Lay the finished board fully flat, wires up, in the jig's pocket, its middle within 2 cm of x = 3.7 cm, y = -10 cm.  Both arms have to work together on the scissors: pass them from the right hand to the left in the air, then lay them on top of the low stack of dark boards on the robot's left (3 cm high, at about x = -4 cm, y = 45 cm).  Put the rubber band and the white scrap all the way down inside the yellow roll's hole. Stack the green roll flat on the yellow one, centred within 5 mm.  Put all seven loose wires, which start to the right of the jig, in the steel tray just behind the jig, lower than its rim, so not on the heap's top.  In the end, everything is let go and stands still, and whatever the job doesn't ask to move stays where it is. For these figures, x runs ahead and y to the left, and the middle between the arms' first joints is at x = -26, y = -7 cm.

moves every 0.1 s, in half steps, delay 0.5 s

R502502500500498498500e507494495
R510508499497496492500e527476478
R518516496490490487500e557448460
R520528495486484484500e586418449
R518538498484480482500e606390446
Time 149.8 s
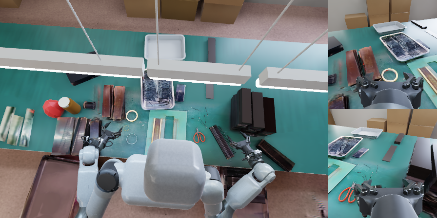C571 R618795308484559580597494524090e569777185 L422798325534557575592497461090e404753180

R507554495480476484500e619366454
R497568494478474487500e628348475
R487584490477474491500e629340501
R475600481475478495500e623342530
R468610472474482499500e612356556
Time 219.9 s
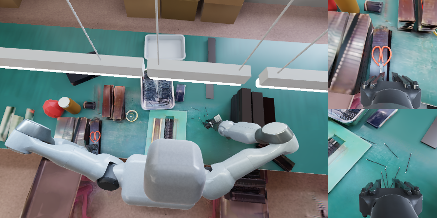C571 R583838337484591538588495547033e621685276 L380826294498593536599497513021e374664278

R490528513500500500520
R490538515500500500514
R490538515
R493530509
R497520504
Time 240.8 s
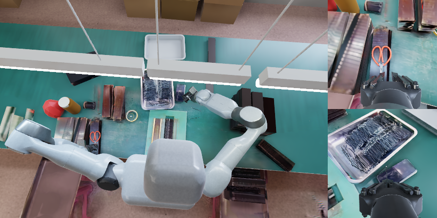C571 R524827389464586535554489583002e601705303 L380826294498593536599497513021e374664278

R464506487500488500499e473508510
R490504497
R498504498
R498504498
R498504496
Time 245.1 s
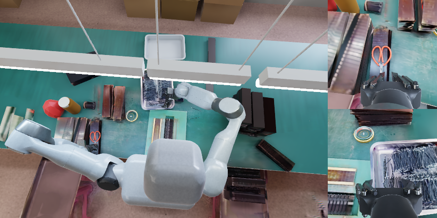C571 R510829377457590512506489599084e590706311 L380826294498593536599497513021e374664278

R604510430495502505500e547492445
R585514455496506499500e531496462
R523502489
R497496504
hold
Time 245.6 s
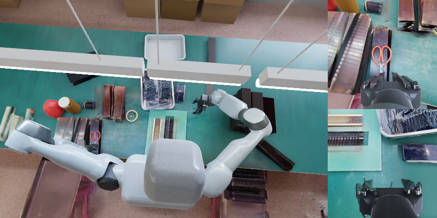C571 R558836364459591510510494599084e611702295 L380826294498593536599497513021e374664278

hold
hold
hold
hold
hold
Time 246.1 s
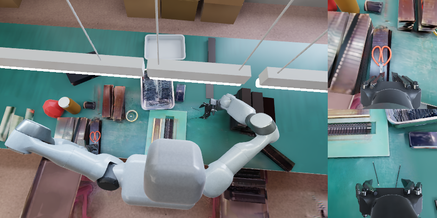C571 R569838358460591509512496599084e615702290 L380826294498593536599497513021e374664278

R494516501
R490532501
R484542498498502502500
R484544498
R490532497
R494522497
R496508501500500500489
R496500499500500500489
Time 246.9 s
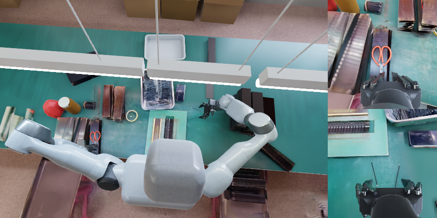C571 R568842359460591510513495599084e614704291 L380826294498593536599497513021e374664278

R498498498500500500480
R500498498500500500485
R502498498500500500479
R502500498500500500485
R504500498500500498479
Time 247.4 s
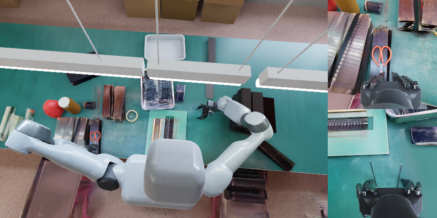C571 R566846359460591510514495599076e613707293 L380826294498593536599497513021e374664278

R504500498500500498486
R504502498500500500479
R502502498498500500486
R502504498498500500479
R500504498500500500486
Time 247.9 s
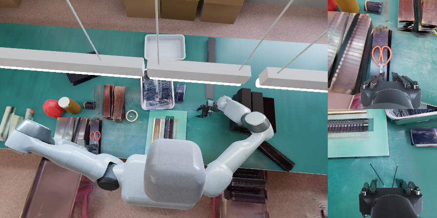C571 R566846359460591510514495599047e613707293 L380826294498593536599497513021e374664278

R498504498500500500476
R498506496500498500483
R499504496500500500492
R500504498
R498484498
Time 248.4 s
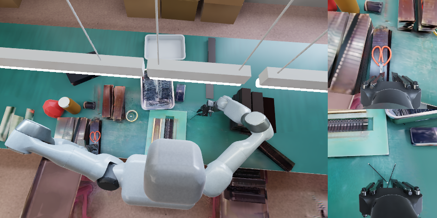C571 R566846359460591510514495599017e613707293 L380826294498593536599497513021e374664278

R496464499
R484438504
R477426509
R475436509
R479450509
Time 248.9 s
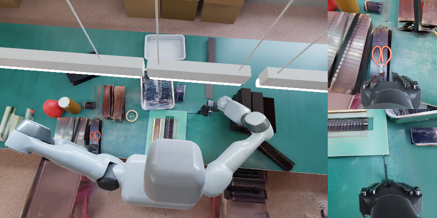C571 R566846358460591510514495599004e613705293 L380826294498593536599497513021e374664278

R487472506
R493486505
R498496500
hold
hold
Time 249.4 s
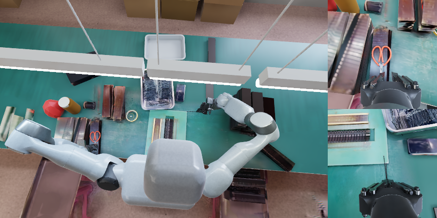C571 R562833359461591510514495599004e615699290 L380826294498593536599497513021e374664278

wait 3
R476500519500498498497e486504518
R411500564505494495497e451516559
R312502607510490497497e404536601
R219502605510488501497e366556620
R293504555506488503497e405542579
R279504519503488508497e402550565
R274506513501496508497e391560559
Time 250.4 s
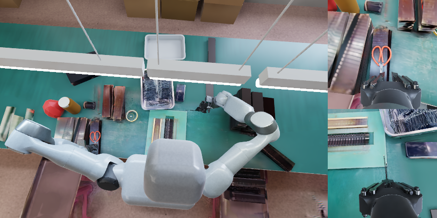C571 R557831365462592511514494599004e610700294 L380826294498593536599497513021e374664278

R273494493500492512497e400552549
R389500486499494506497e449526523
R475504497
R501504504
R500504500
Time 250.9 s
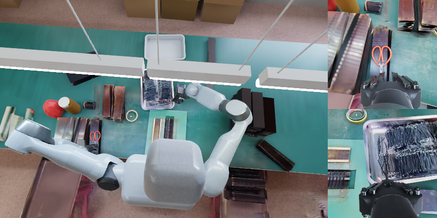C571 R502830381459590514509488599004e590708311 L380826294498593536599497513021e374664278

R500504500
R498504498
hold
hold
hold
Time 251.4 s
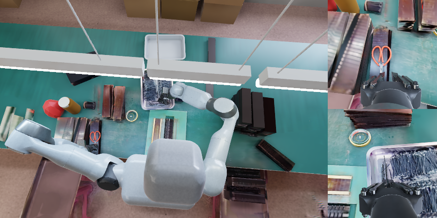C571 R488830380457589513507489599004e580713316 L380826294498593536599497513021e374664278

hold
R490516499
R482530498
R475542493
R475544495
R483542496
R492538497
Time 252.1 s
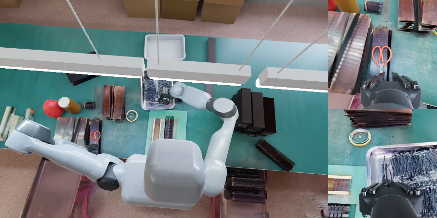C571 R488831380457589513507489599004e579715317 L380826294498593536599497513021e374664278

R498522498498500500514
R500508500500500500513e500514498
R500500502500500500510
hold
hold
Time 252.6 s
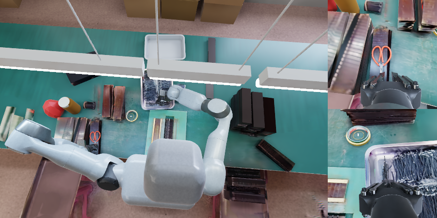C571 R483841379456589513507489599004e574720318 L380826294498593536599497513021e374664278

hold
hold
R502478500
R500456500
R512428498500500500509
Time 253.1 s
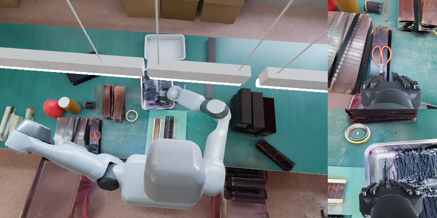C571 R483842379456589513507489599015e574722318 L380826294498593536599497513021e374664278

R527416492502500500509
R537432491502500500507
R537454491
R523480493
R510492499
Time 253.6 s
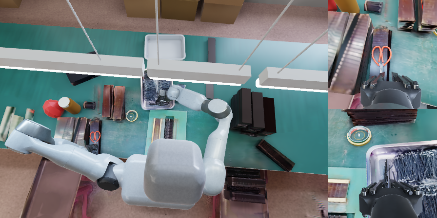C571 R483835378457589512507491599018e577718317 L380826294498593536599497513021e374664278

hold
hold
hold
R526496499e513488494
R588486495503504494500e545454476
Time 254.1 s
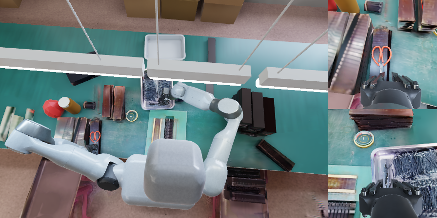C571 R490825376457589512507490599024e586709314 L380826294498593536599497513021e374664278

R667472482502514488500e586416447
R719454460502522488500e616392412
R727446428499528496500e627390379
R690446395495532505500e623408357
R634452382494532513500e604436355
R571460394494528517500e579462375
R529474432496518515500e548484417
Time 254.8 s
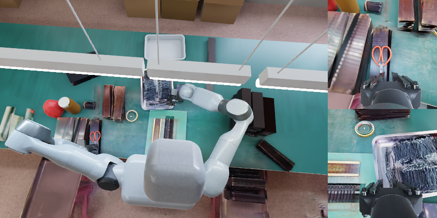C571 R516821371463592516513488598024e597699304 L380826294498593536599497513021e374664278

R507484473499508508500e521496461
R502494498
R500498502
hold
hold
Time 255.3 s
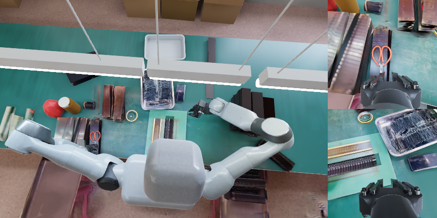C571 R545812347460589519536496593024e619683279 L380826294498593536599497513021e374664278

hold
hold
hold
hold
hold
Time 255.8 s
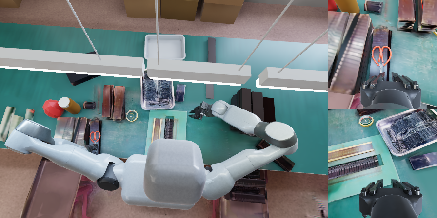C571 R546811346459589520537496593024e621683275 L380826294498593536599497513021e374664278

hold
hold
hold
hold
hold
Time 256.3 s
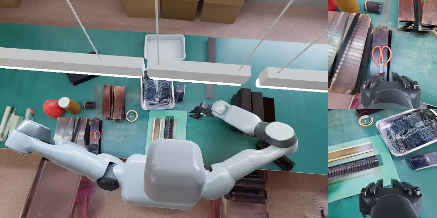C571 R546811347459589520537496593024e621683275 L380826294498593536599497513021e374664278

done
